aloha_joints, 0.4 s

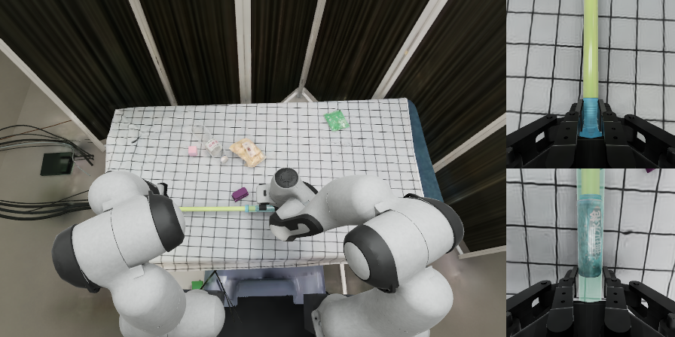R joints -1 16 26 -149 -22 162 -92, 378 -37 25, 0 0 -100, 100 4 0, 26. L joints 2 12 23 -149 -43 144 107, 360 390 29, 2 -34 -94, -100 -4 0, 16. Camera 52 54 1166, 40 1 -92, 3 -100 0
[0.039, 0.217, 0.403, -2.598, -0.747, 2.522, 1.859, 0.19, -0.016, 0.276, 0.454, -2.594, -0.388, 2.819, -1.603, 0.31]

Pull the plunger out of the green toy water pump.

[0.056, 0.235, 0.414, -2.575, -0.737, 2.506, 1.872, 0.00, -0.016, 0.276, 0.454, -2.594, -0.388, 2.819, -1.604, 0.00]
